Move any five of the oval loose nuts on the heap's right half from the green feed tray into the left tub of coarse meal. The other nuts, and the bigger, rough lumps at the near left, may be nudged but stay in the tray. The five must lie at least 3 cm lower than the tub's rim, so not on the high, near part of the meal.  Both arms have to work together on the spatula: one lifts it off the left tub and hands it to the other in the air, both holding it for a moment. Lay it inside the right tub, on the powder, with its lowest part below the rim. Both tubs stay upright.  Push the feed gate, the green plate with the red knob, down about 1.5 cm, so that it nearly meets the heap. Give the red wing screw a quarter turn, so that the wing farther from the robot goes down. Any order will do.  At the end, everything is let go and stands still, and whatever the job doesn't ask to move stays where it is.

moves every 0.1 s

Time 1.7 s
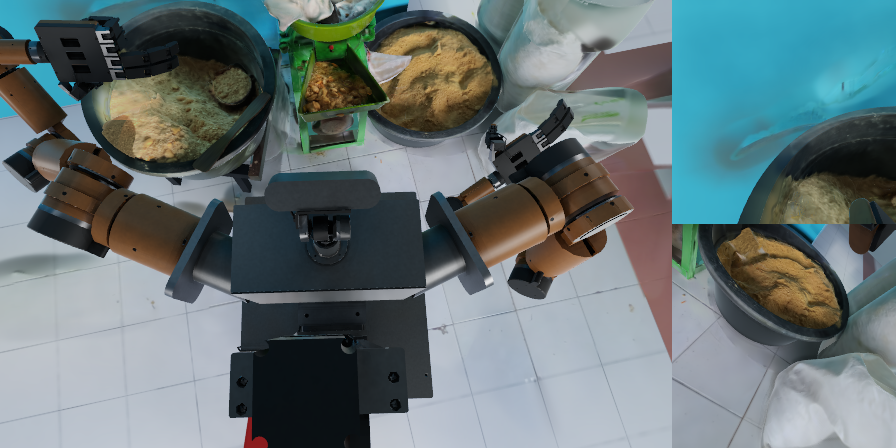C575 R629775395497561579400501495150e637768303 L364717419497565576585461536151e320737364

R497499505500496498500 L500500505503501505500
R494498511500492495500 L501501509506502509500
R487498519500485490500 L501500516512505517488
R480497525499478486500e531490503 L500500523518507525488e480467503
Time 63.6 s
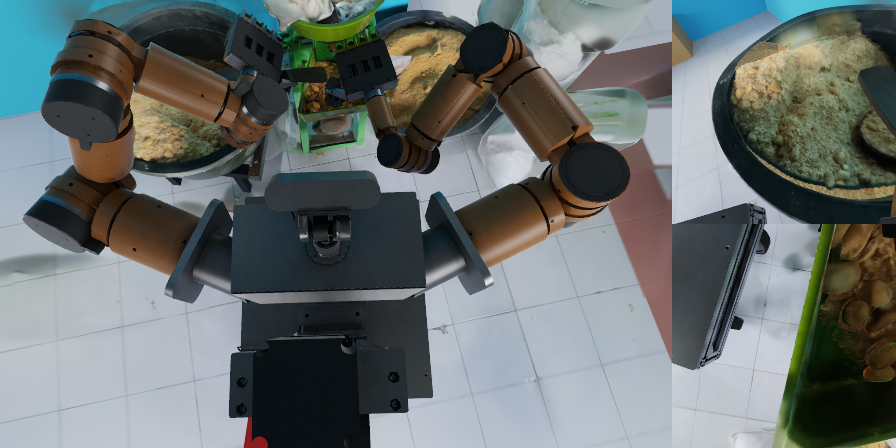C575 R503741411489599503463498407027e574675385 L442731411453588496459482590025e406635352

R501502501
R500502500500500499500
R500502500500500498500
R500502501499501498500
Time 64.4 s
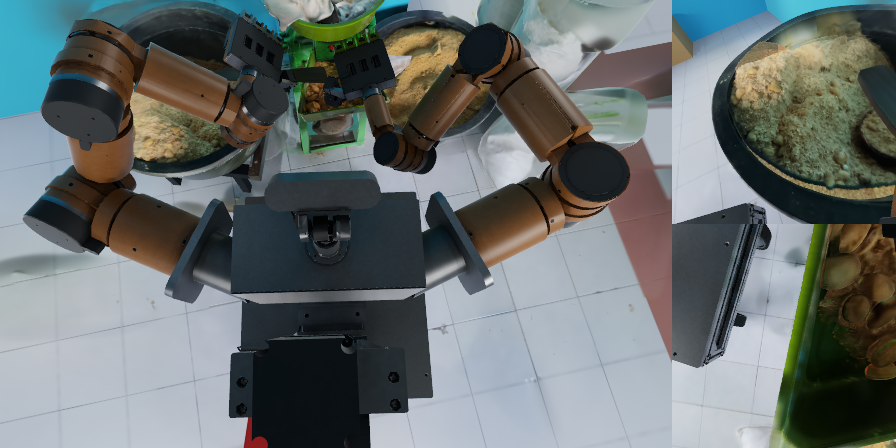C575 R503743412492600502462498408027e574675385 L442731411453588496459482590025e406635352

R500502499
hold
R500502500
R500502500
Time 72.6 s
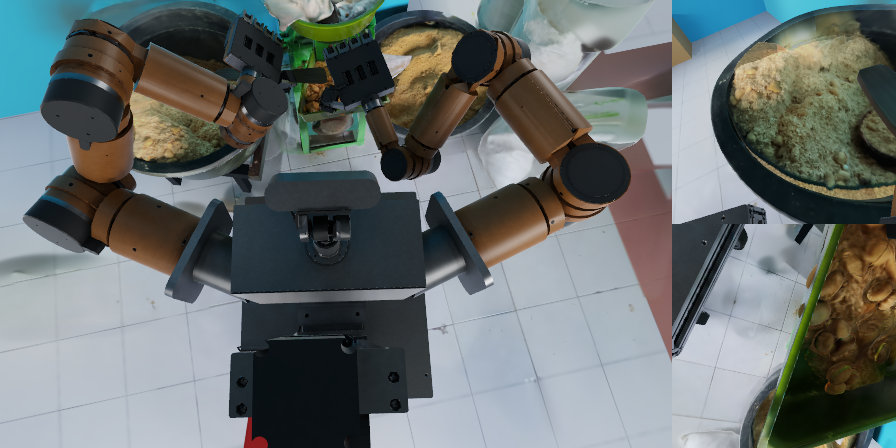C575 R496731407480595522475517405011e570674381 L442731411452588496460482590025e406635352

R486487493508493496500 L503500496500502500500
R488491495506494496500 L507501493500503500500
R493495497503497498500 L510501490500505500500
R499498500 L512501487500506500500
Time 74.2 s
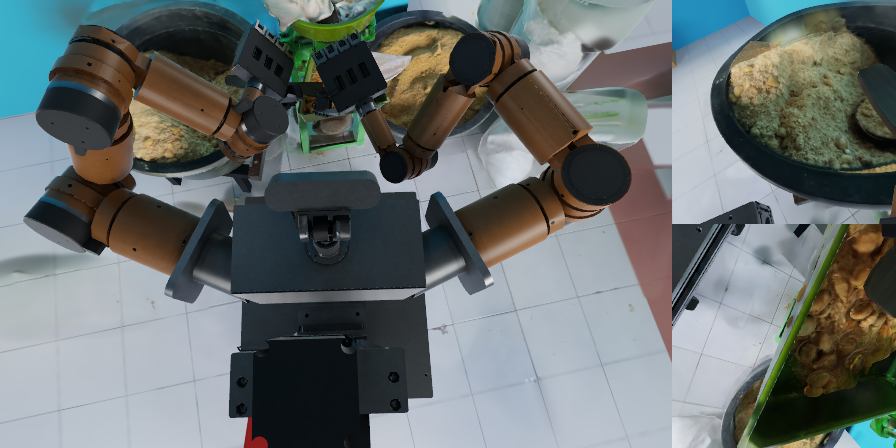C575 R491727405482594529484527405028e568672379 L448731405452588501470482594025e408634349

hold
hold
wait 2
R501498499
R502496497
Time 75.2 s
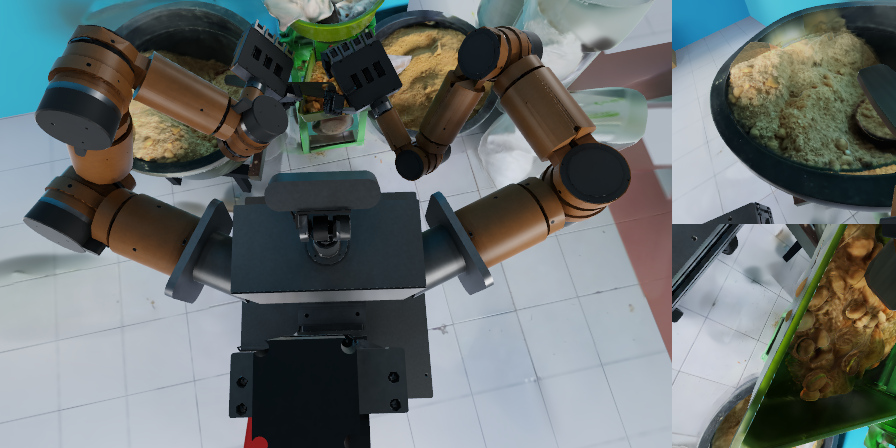C575 R494726405465590527488525404028e573675384 L448731405452588501470482594025e408634348

R518506509497488516500 L492499508499496500500
R517510511495486514500 L489499513500494500500
R515513514495485510500 L486499517500492500500
R513516516494484508500e544504516 L483499520500492500500
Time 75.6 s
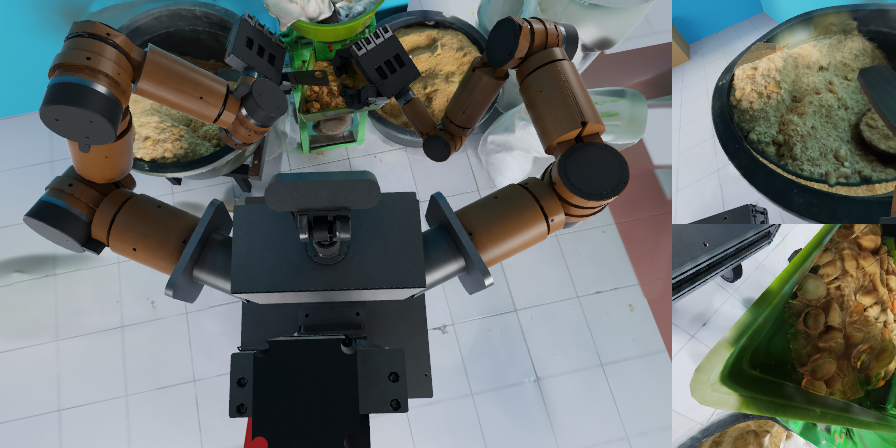C575 R500730409439579506509514401028e591678393 L442731412452588496460483590025e405634351

R511516517494485505500e538501511 L483499521501493499500
R510517517495486501500 L483499522501494500500
R507517515497488498500 L482499524500496500500
R506518514498489496500 L481499526500497499500e481503519
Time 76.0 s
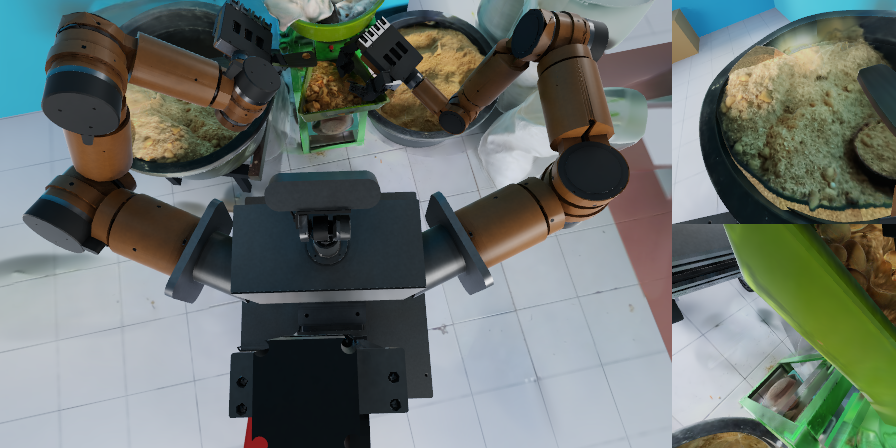C575 R503738415439578486531506405028e602677396 L434730422453588493453482587025e401635356

R504515510499491494500 L480499529e477504522
R503512509500493492500 L480500531499501500500
R502505505500496496500 L482499537499504500500
R501500502 L484498543500506500500
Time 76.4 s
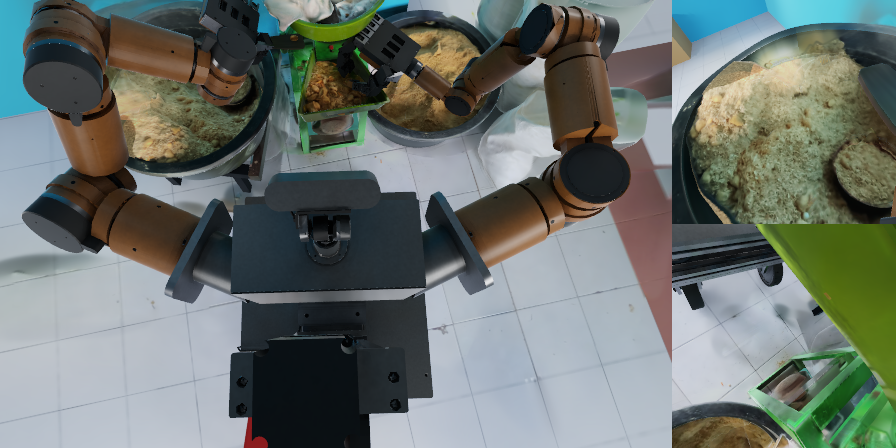C575 R504741418447582481539504408028e604674396 L426729437453588495457482589025e388637364

L487499545500510500500
L490500546500513500500
L490501541500514499500
L491502536500515499500
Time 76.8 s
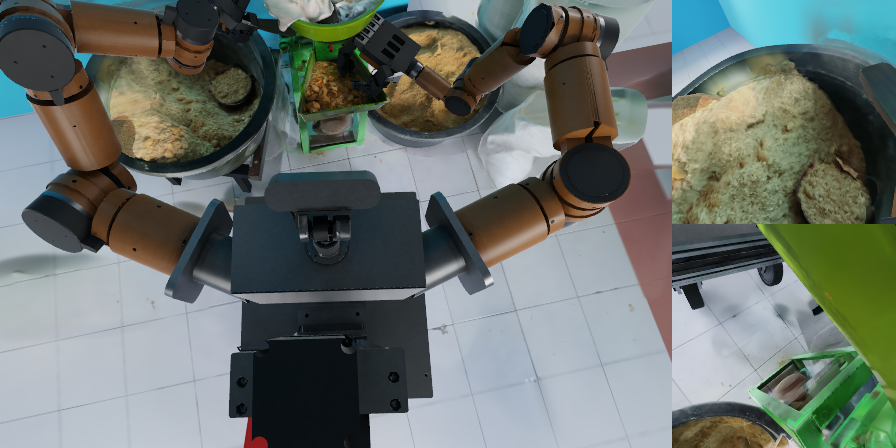C575 R504742418447582481539504408028e604674396 L421729456453588505477482596025e370640371

L491503530499515500500
L492504525499516500500
L493505521500516499500e457520510
L494506518500515499500e461522509
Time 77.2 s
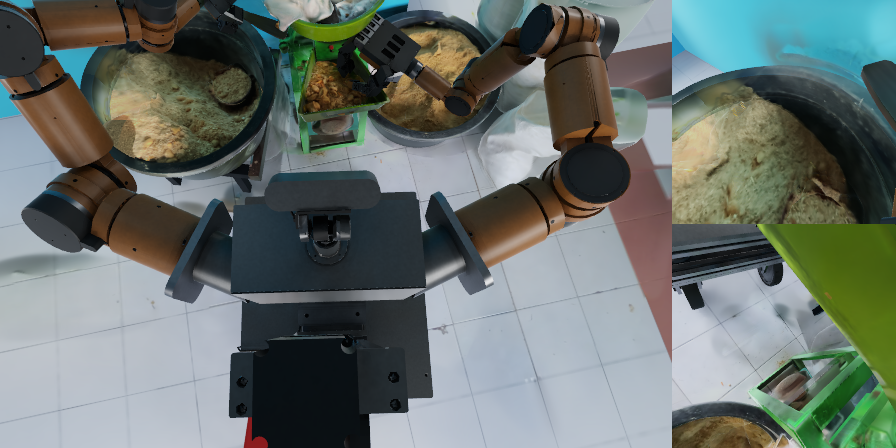C575 R504742418447582481539504408028e604674396 L418731467455588517503482598025e352648375

L496506514500515499500
L496507510500516500500
L496508505500516500500
L495509501500516499500
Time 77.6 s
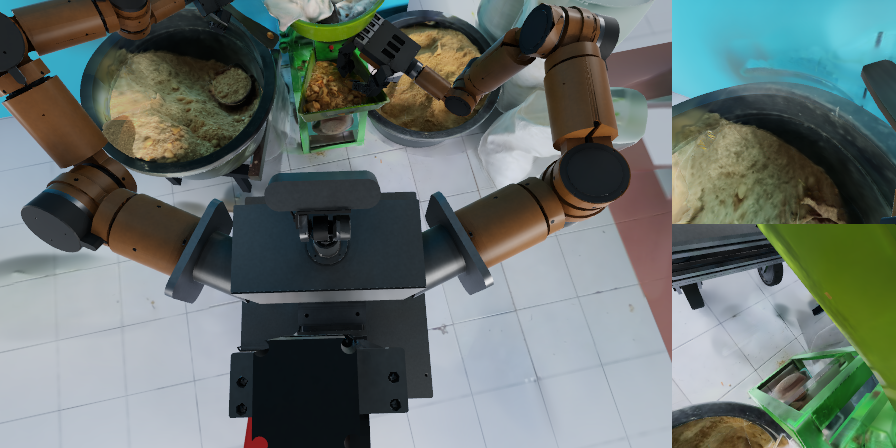C575 R504742418447582481539504408028e604674396 L417734470462588528529482594025e339657377

L494509496500515500500
L492509493500514500500
L492509489499514499500
L492509487499512500500
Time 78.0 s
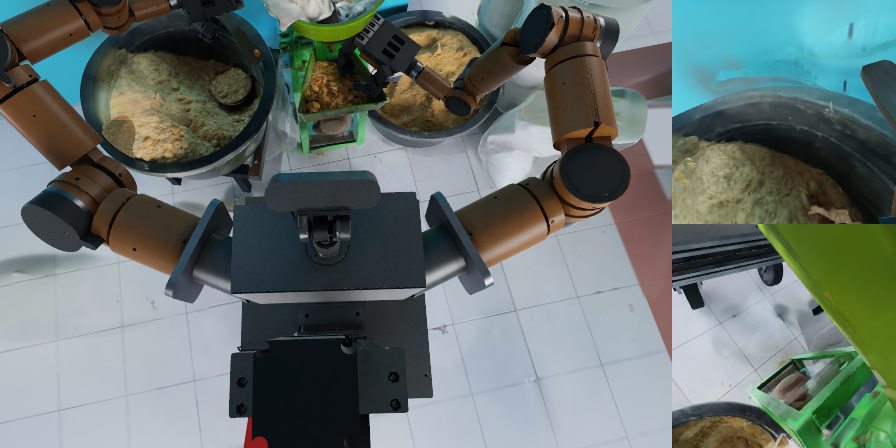C575 R504742418447582481539504408028e604674396 L414738465469588536549483585025e328666376

L492508485500511500500
L492508483500511499500
L493508484500510500500
L494507485500509500500
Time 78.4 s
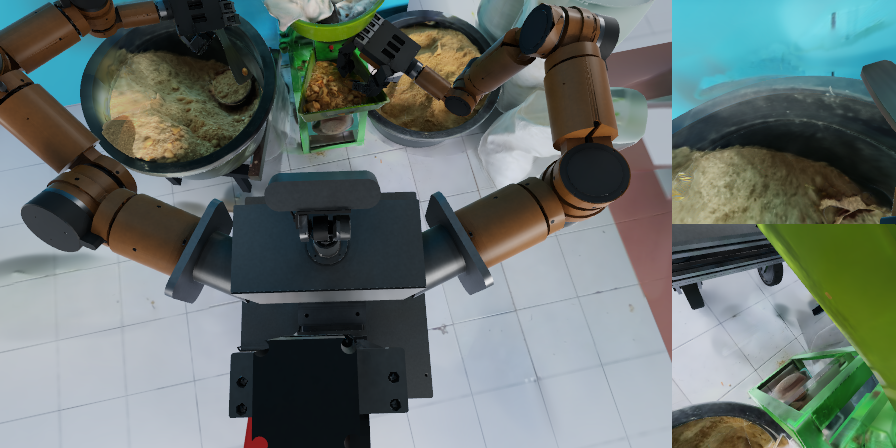C575 R504742418447582481539504408028e604674396 L412742458475588540563483576025e322672374

L496504490500506499500
L498502494500503500500
L499501497
hold
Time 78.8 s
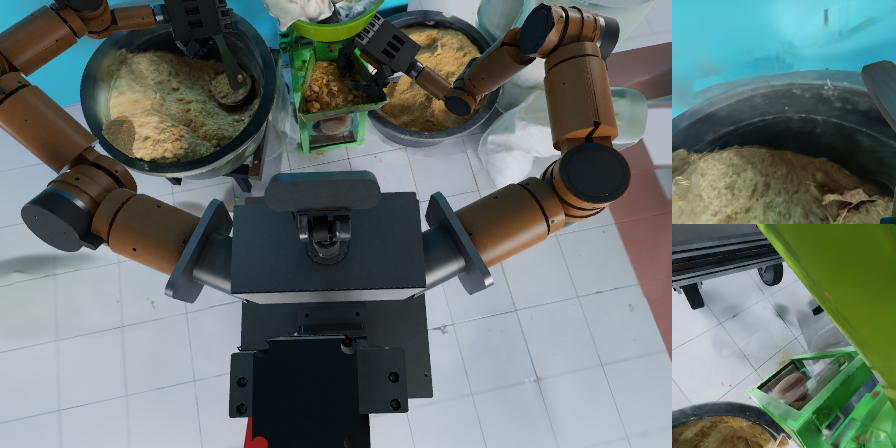C575 R504742418447582481539504408028e604674396 L411743455477588541566483573025e319674373

hold
hold
L500508497503502500500
L500515494505504501500
L500522490506506502500
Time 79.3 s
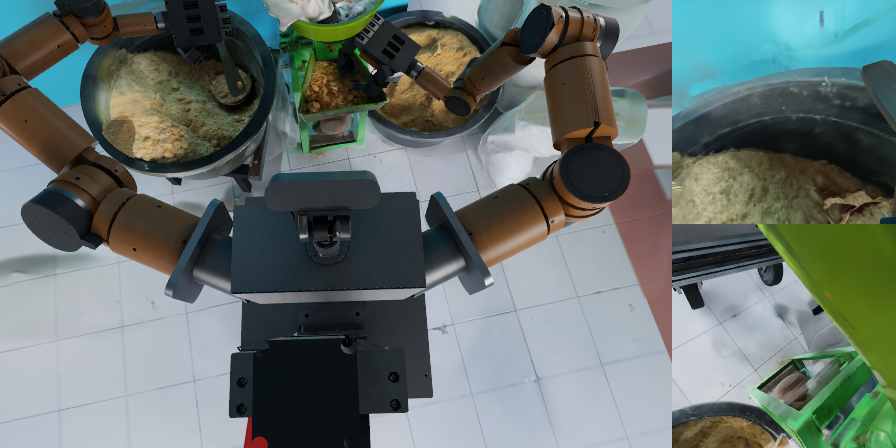C575 R504742418447582481539504408028e604674396 L411746454478586546569480570025e318677373

L500526488508508502500
L502523488508509502500
L504519488509509503500
L511503490510510505500
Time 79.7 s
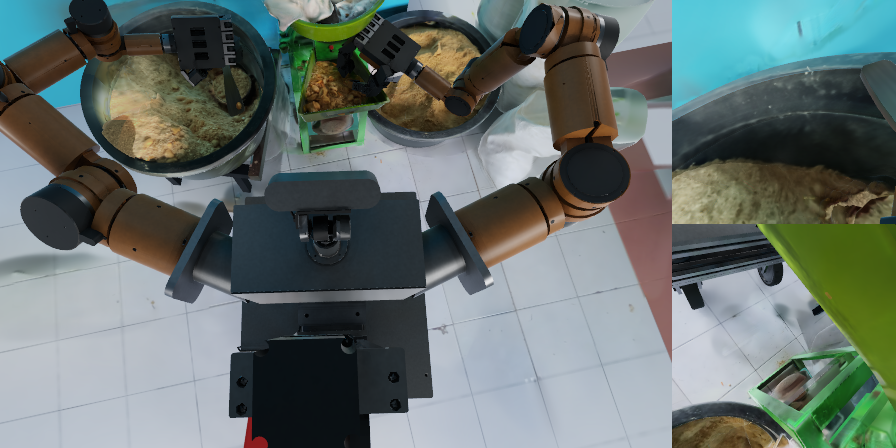C575 R504742418447582481539504408028e604674396 L413756449482576563580475554025e315686373

L518489491511511506500
L521483491513512507500
L522482491512512508500
L522481492512512507500
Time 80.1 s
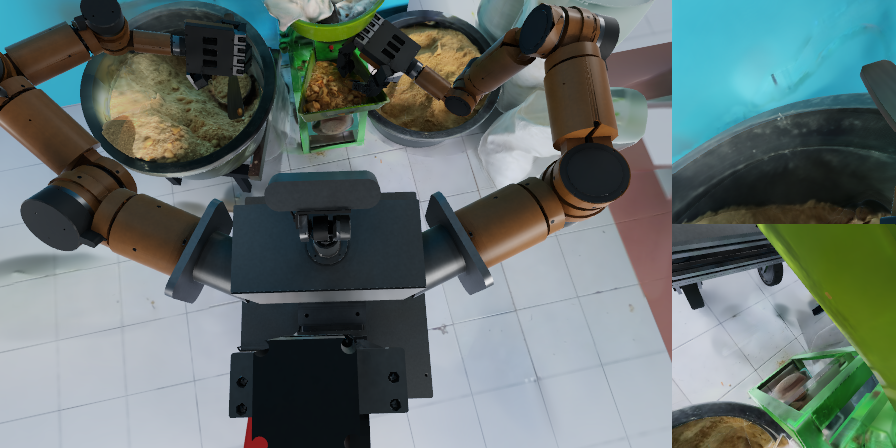C575 R504742418447582481539504408028e604674396 L421750446486563576590476536025e319680375

L522481492513513507500
L522481491513512507500
L522482491513512507500
L518485493510510506500
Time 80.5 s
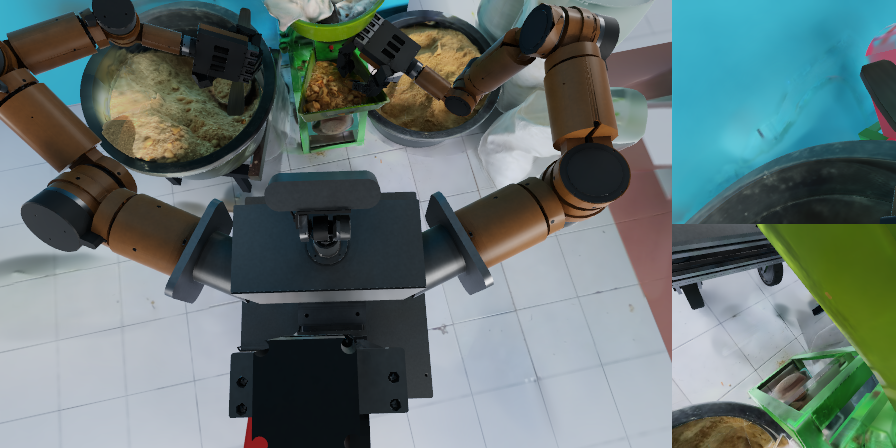C575 R504742418447582481539504408028e604674396 L430742442496545589597482514025e325671377

L514488494508508505500
L507494497505505503500
L502499500
hold
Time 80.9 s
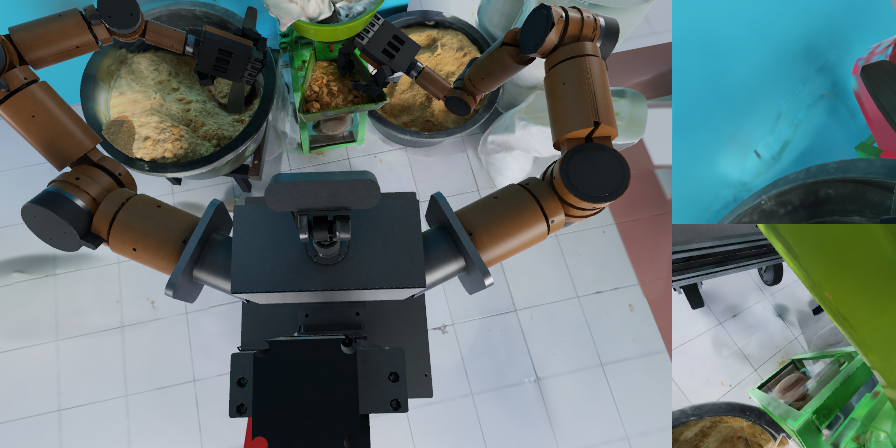C575 R504742418447582481539504408028e604674396 L434739441500538592599486505025e328668378

hold
hold
R500501501500500499500 L495504502497497498500
R500502502 L489508504493493496500
R499502503500499498500 L482514507489489494500
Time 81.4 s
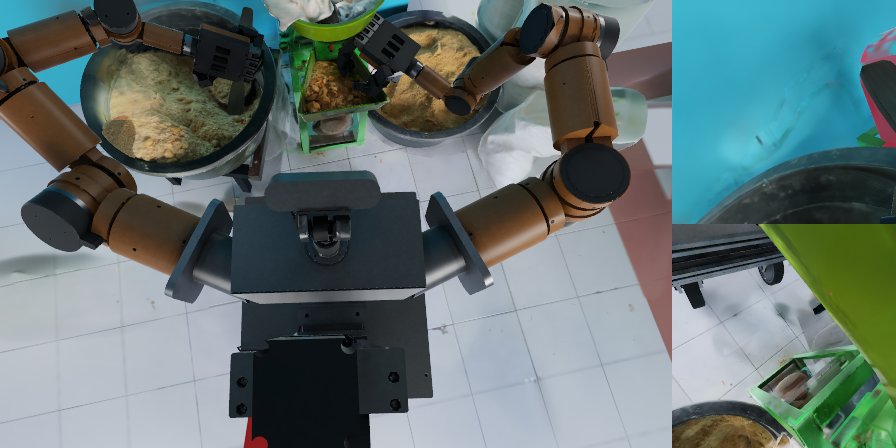C575 R504742418447583481539503408028e604674396 L432740442497543590598484511025e327670377

R499503503500499497500 L477518509486487492500
R500502502 L475520509485486492500
R500503502500500498500 L474521510485485492500
R500502502 L474521510486485491500
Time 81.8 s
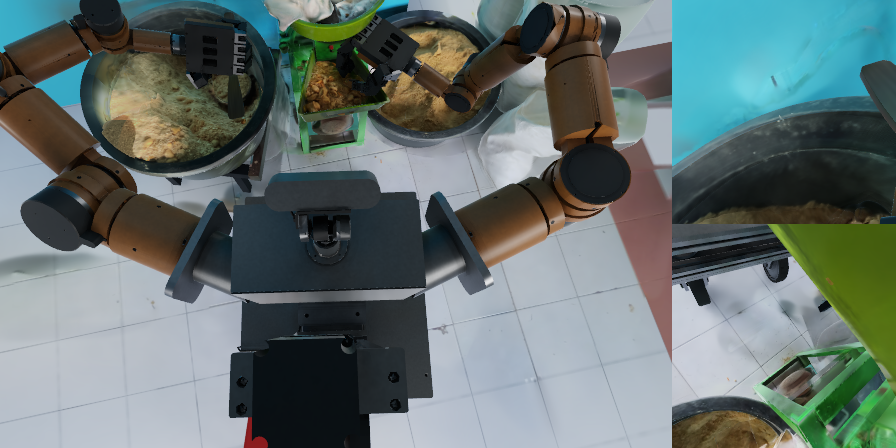C575 R504743419451585480540502408028e604673395 L421749445486563576590477536025e319679375

L475520510486485491500
L479509511485485492500
L483499513485486493500
L491480517486487495500
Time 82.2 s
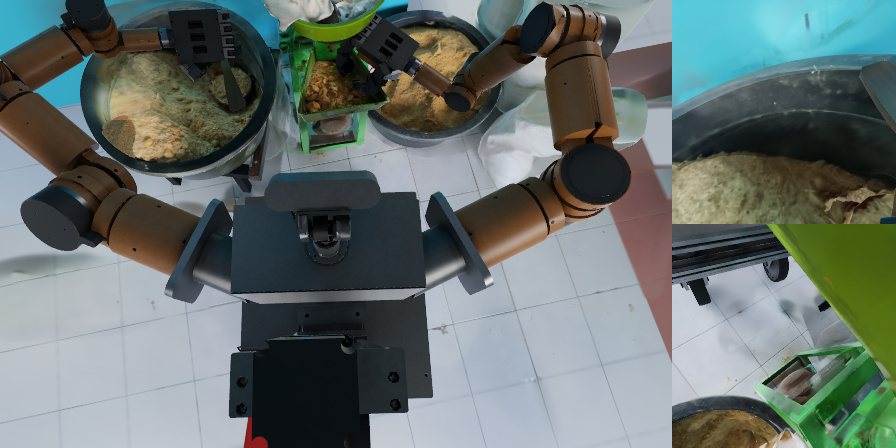C575 R504743419451585480540502408028e604672395 L411752451479583552573478564025e316682373

L498465518487487496500
L503469524494487497500
L507479528498485499500
L509486524499485500500
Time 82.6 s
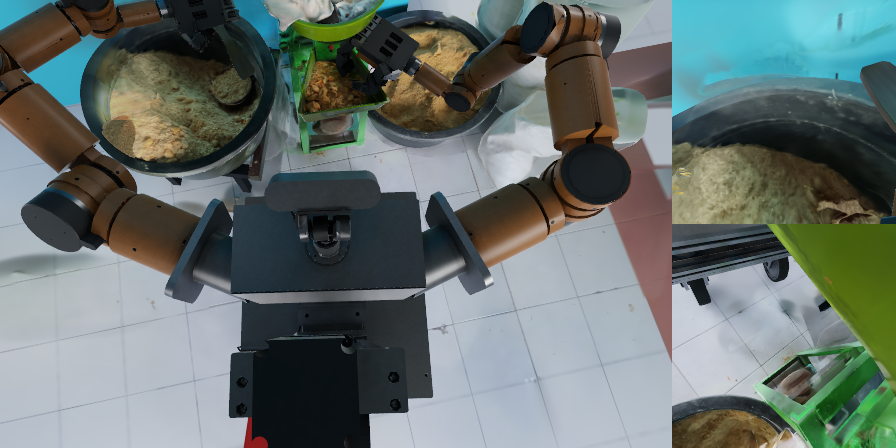C575 R504743419451585480540502408028e604672395 L412740462473588538556482581025e323670375

L509489521500487501500
L508490517500486500500
L508489515501484500500
L508489509500482501500
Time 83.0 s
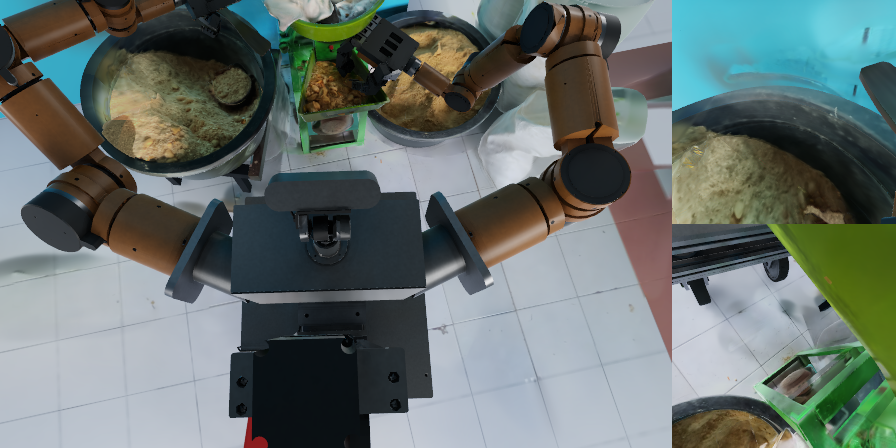C575 R504743419451585480540502408028e604672395 L415735470464588530533482593025e334661377

L507489505500480501500
L506489496500479501500
L505491488500479500500
L506492481501479500500
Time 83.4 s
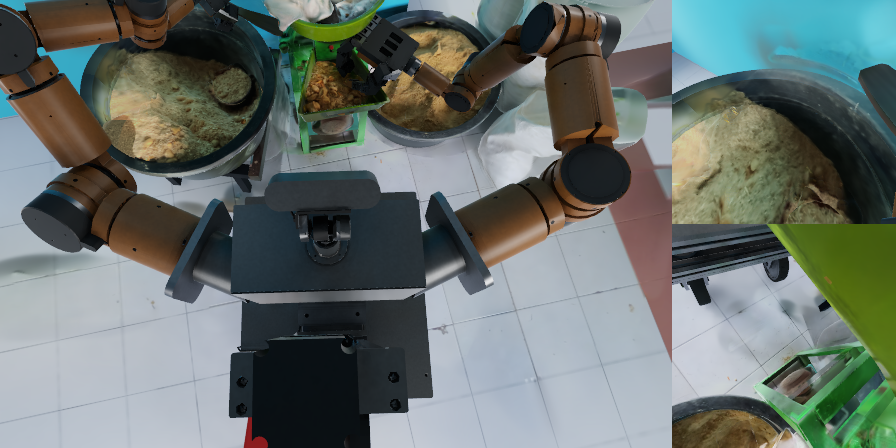C575 R504743419451585480540502408028e604672395 L417731467456589516500482598025e352648375

L508493474500479501500
L510495466500479501500e557476486
L511496460500479501500
L512498448500481501500
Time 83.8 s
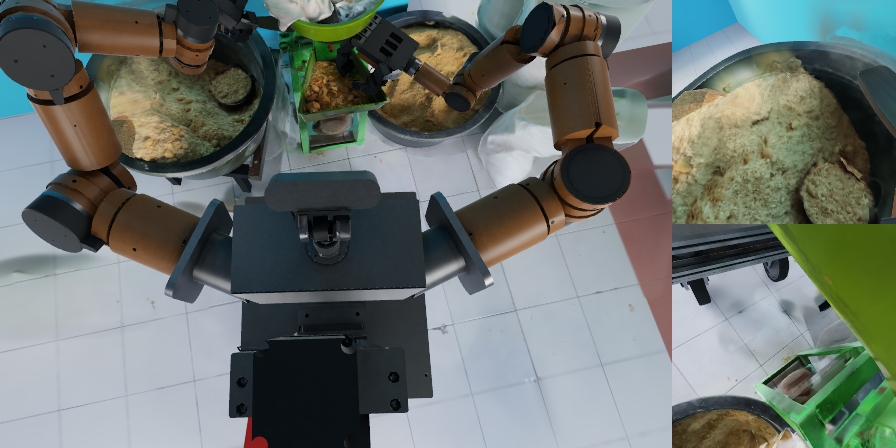C575 R504743419451585480540502408028e604672395 L420729454453588501470483594025e373640371

L514500438501483501500
L519502444500489501500
L522502451500494501500
L523501458
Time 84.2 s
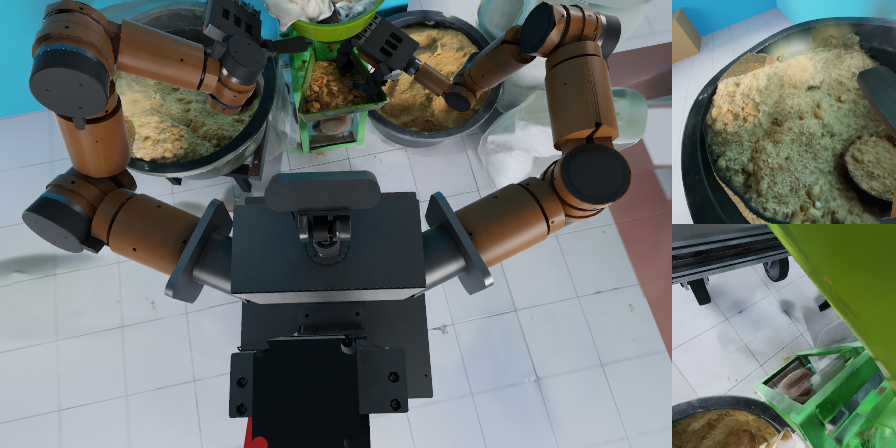C575 R504743419451585480540502408028e604672395 L430730427453588492452482586025e395637361

L525501464
L523502468500504500500
L522502472500506500500
L516501480500505500500
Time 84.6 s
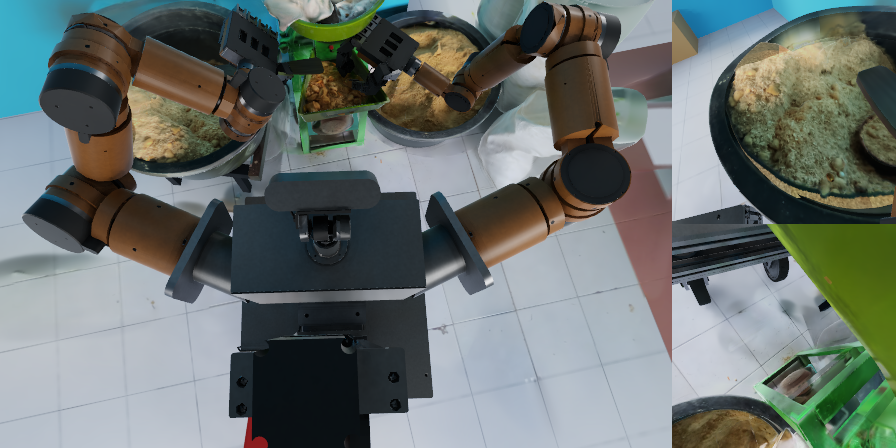C575 R504743419451585480540502408028e604672395 L440731414453588494456483588025e404636356

L511501486500505500500
L506500493
hold
hold
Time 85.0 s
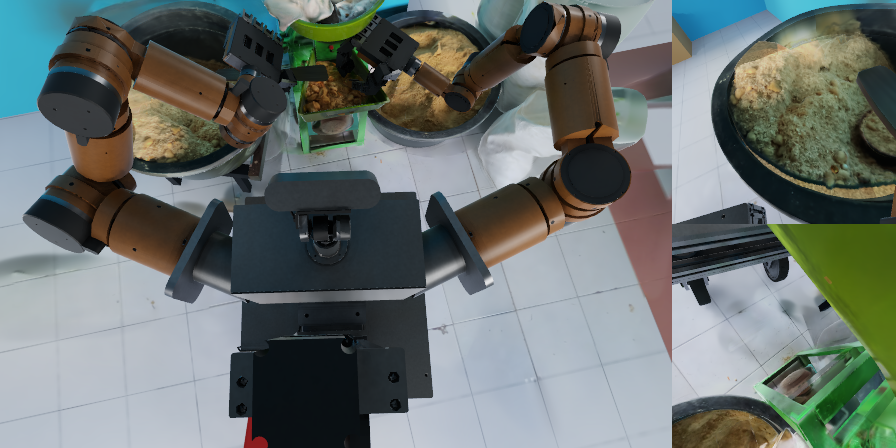C575 R504743419451585480540502408028e604672395 L442731412453588496459483590025e405636354

hold
R499501500
hold
R499501500500499500500
R500502501
R500502501
R500502501
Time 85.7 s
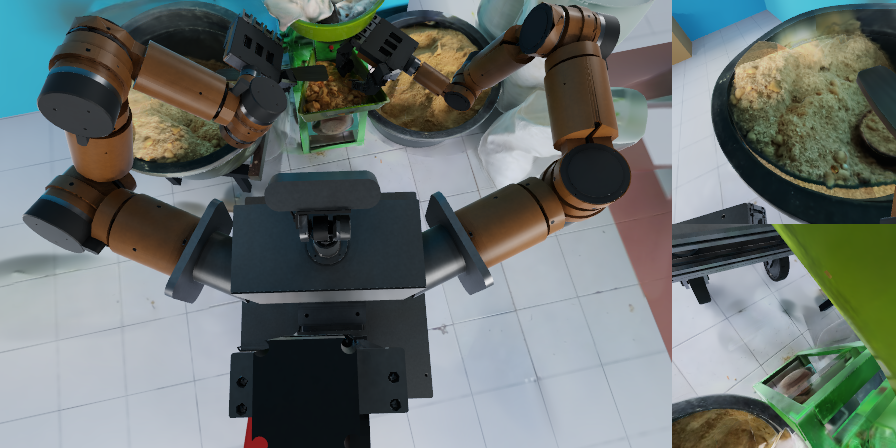C575 R504744420451585480540502409028e604673395 L442731412453588496459483590025e405636354

R500502501
R499502500
R499502500
hold
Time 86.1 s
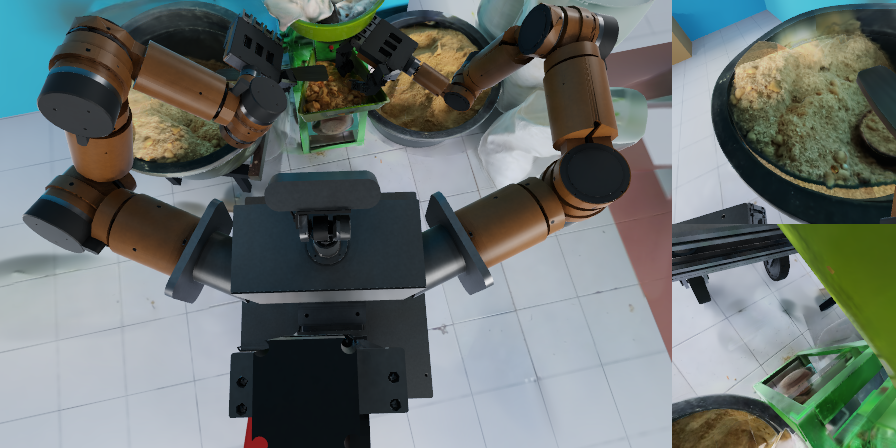C575 R504745420451585480541502409028e604673396 L442731412453588496459483590025e405636354

R500501500
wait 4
R500501500500500500494
R499501499500501500494
R499500498500501499500
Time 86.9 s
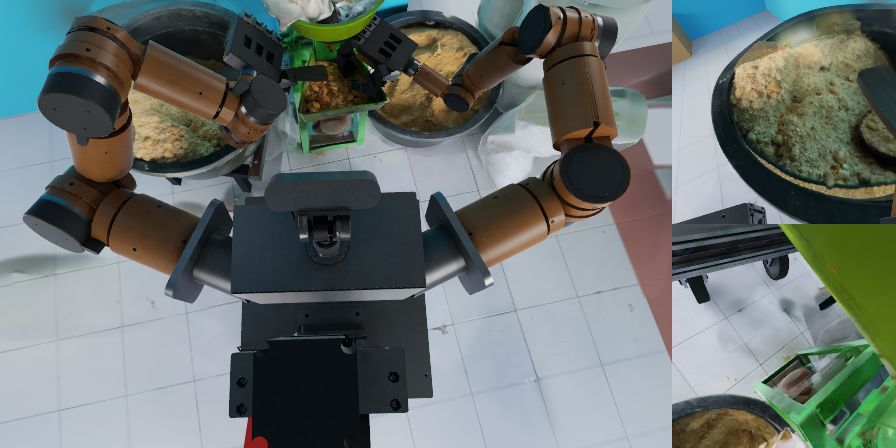C575 R504745420451585480540502408022e603674396 L442731412453588496459483590025e405636354

R499500498500501499500
R499500498500501499500
R499500498500502498494
R498500498500503498494
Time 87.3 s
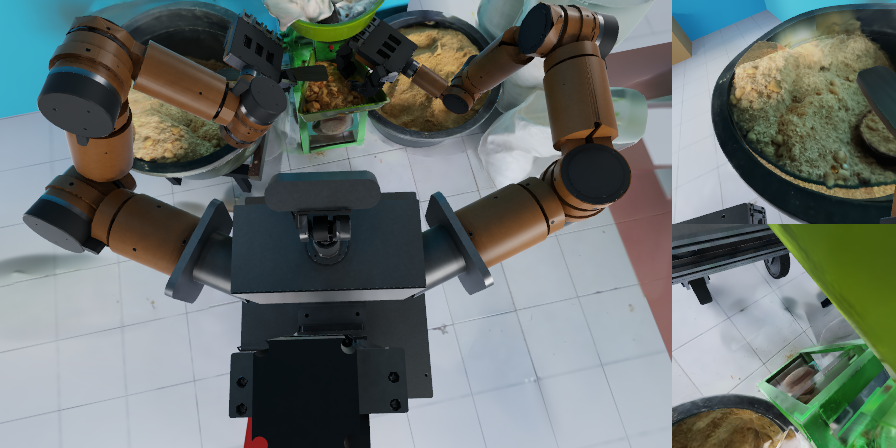C575 R503745419453586482537501407017e603672395 L442731412453588496459483590025e405636354

R498500497500502498500
R499500498
R499500498500504497500
R499500497501506495500
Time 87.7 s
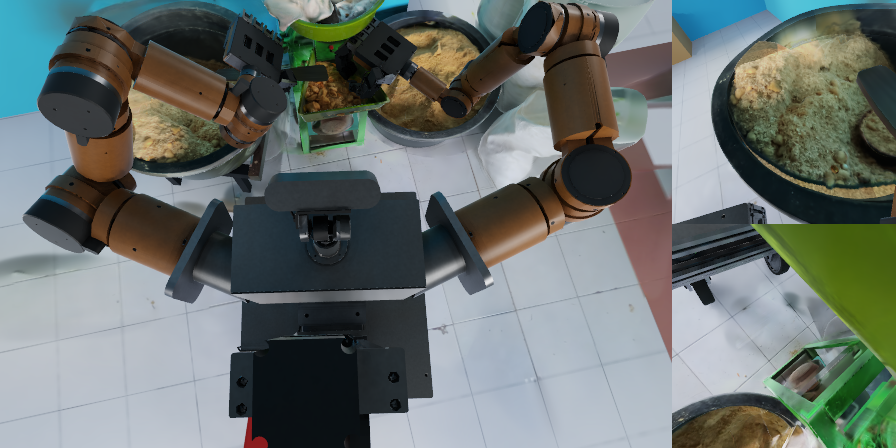C575 R503745419456588484534500406016e602670394 L442731412453588496459483590025e405636354

R498499496501505496500
R500500500500500500500
R500500500500500500500
R499501498
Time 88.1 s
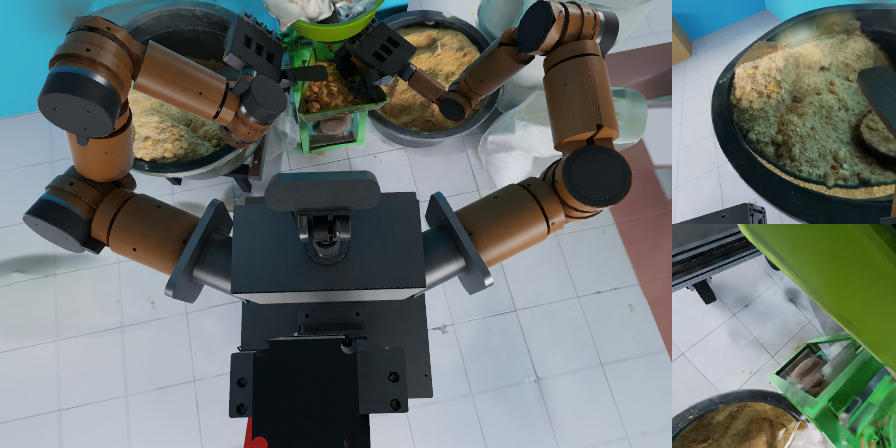C575 R503745418458590487530501405016e601669394 L442731412453588496459483590025e405636354

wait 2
R500499499
R500498500
R499499499
R499500498500501500500
R499500498
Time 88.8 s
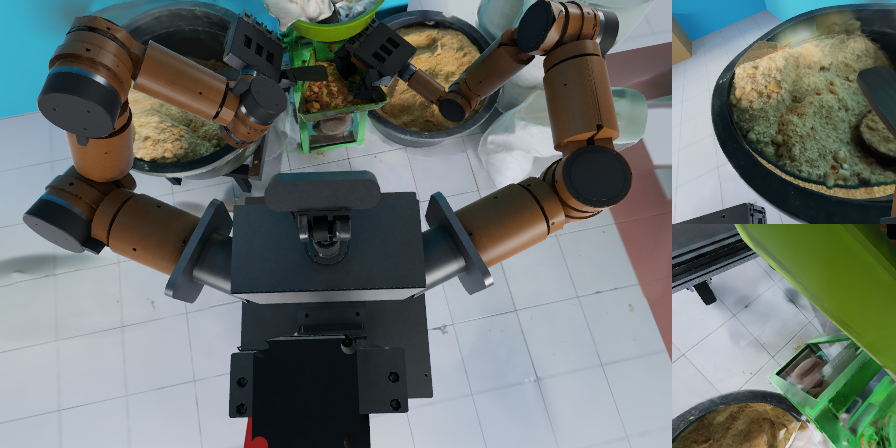C575 R503745418458590488529501404016e601668393 L442731412453588496459483590025e405636354

R499500498499501499500
R500500498499506497500
R500499498500511496500
R499500496499513494500
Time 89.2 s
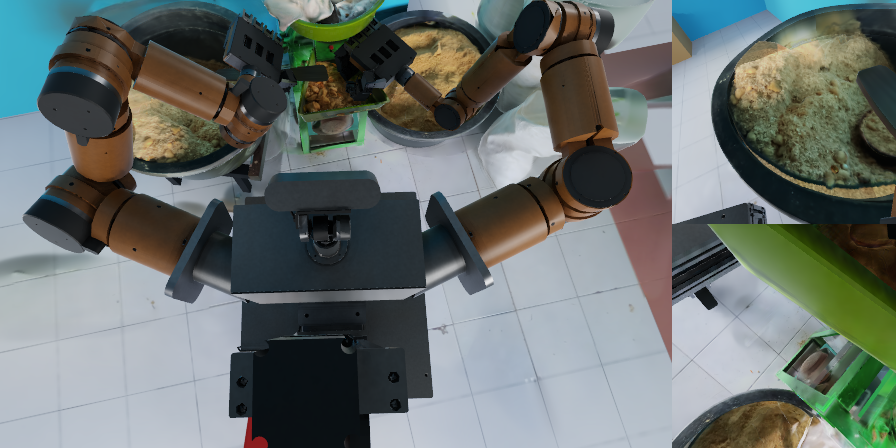C575 R503745418462592492517499401016e598667392 L442731412453588496459483590025e405636354

R499500495499514493500
R499499495499513494500
R499501495498512494500
R499501496498510495500
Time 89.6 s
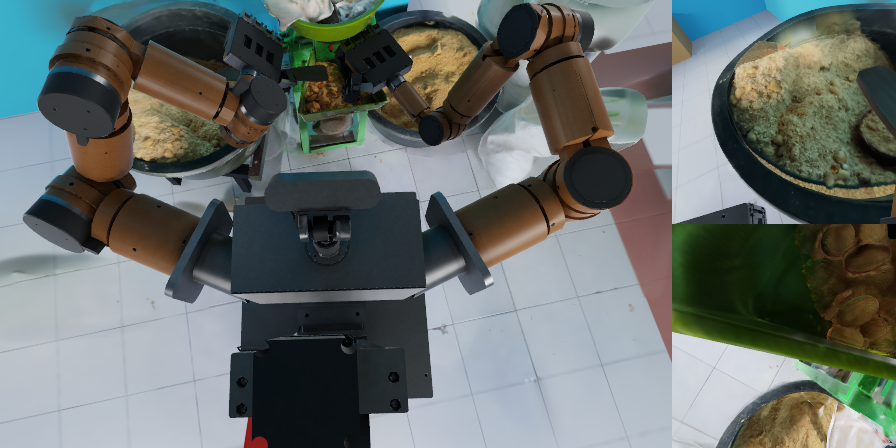C575 R503745417471596498497497400016e589666389 L442731412453588496459483590025e405636354

R499500496498507496500
R500500496499506496500
R500500496499507496500
R500501496498507496500
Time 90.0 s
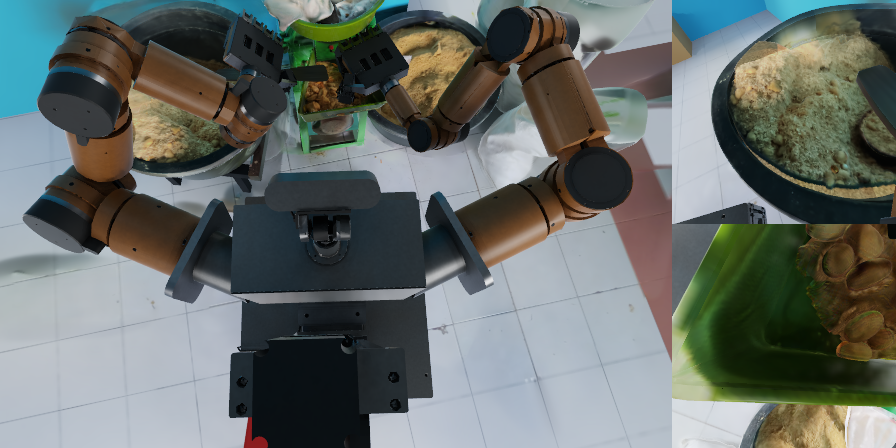C575 R503745416476597499485495401016e584665386 L442731412453588496459483590025e405636354

R500501496499504498500
R500501497499504498500
R502501498498506496500
R501500496498506496500
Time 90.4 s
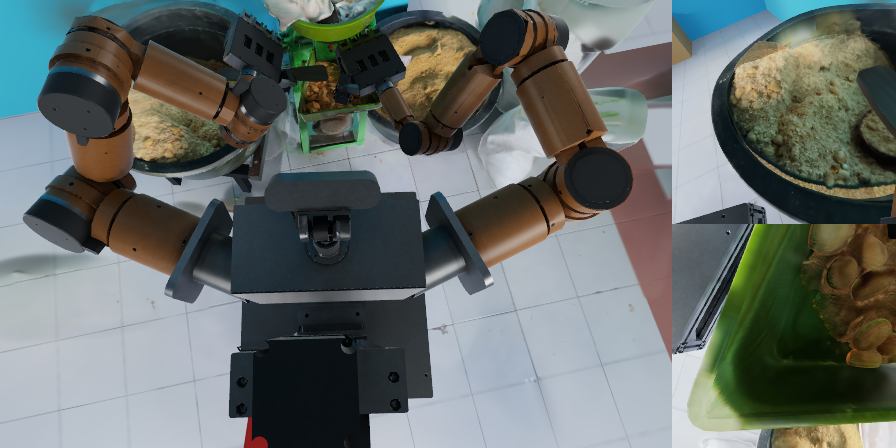C575 R504745415480598499478494403016e581665385 L442731412453588496459483590025e405636354

R500501496499506496500e486496491
R500501497499506497500e486497491
R501500497499506498500
R501501497499503499500
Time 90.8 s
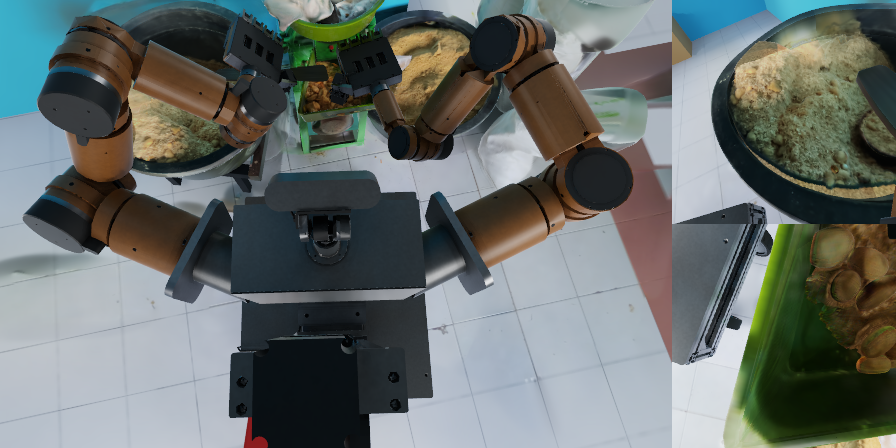C575 R504745414484599499469494405016e576664381 L442731411453588496459483590025e405636354

R500502498
hold
hold
hold
R501500499499500499511
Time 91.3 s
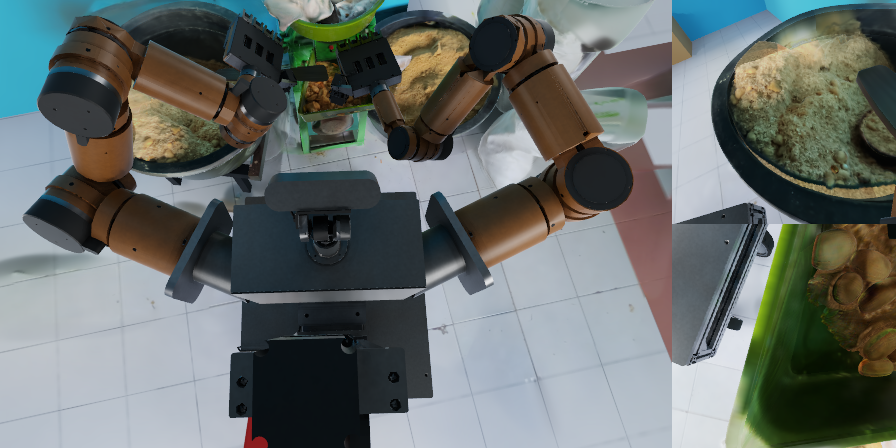C575 R504745414484599499469494405016e575664381 L442731411453588496459483590025e405636354

R500498499499500500511
R500498500
R500499499
R499499498499499500500
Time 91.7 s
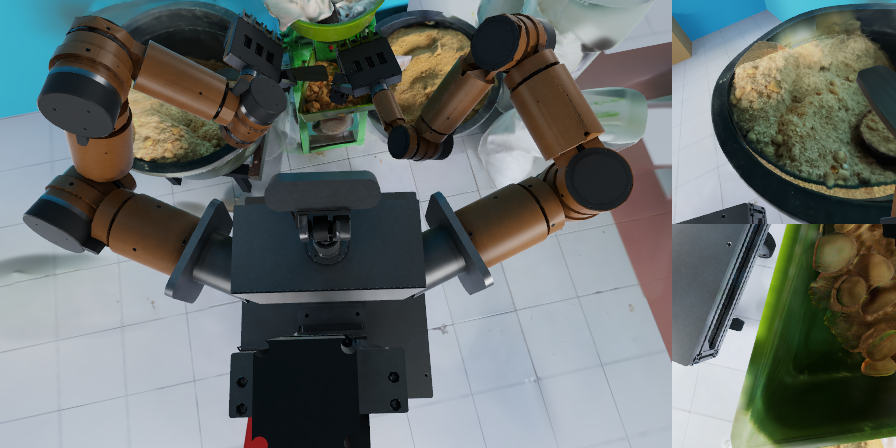C575 R504744413484599497469492405026e576663381 L442731411453588496459483590025e405636354

hold
R500499499
R500500498499499500500
R500500498
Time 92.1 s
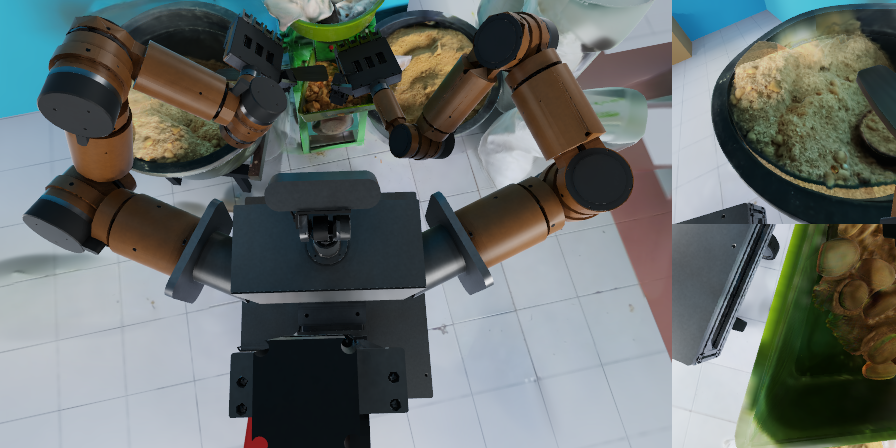C575 R503744413484599496470491405026e577662381 L442731411453588496459483590025e405636354

R500500498
R499500498500499500500
R499500498
R500500498500499500500e499494496
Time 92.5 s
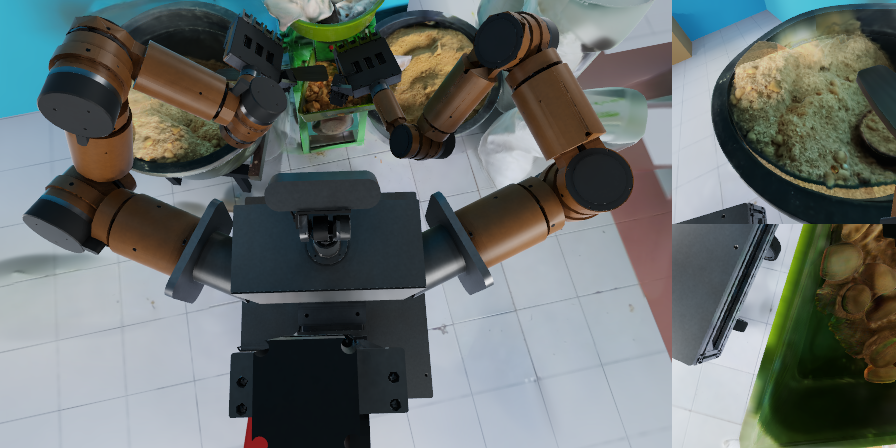C575 R503744412484599495472491405026e577662381 L442731411453588496459483590025e405636354

R499500498e499494496
R499499498500499499500
R500500497499498500500
hold
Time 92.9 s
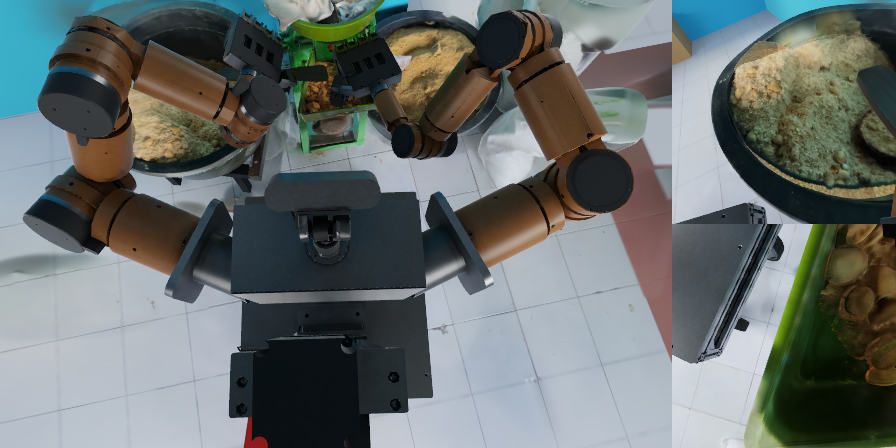C575 R503744411484599495474490404027e577661380 L442731411453588496459483590025e405636354

R500500499
hold
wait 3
R500497499503502502500 L498500503
R500493499505503503500 L496500505500499500500
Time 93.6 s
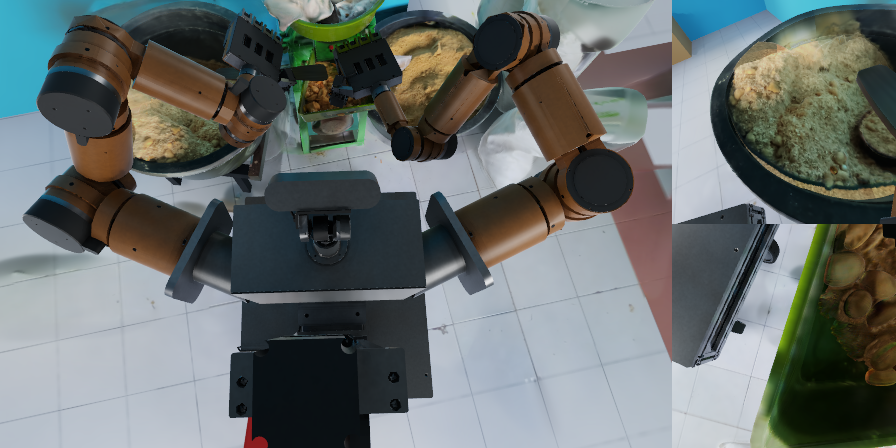C575 R503742411481598498472493404026e575661379 L441731412453588496459482590025e404636355

R495494496503506502500 L494500508500497500500
R490494495503511501500 L492500510500496500500
R487496494501513499500 L493500508
R486499494499514498500 L495499506500499500500
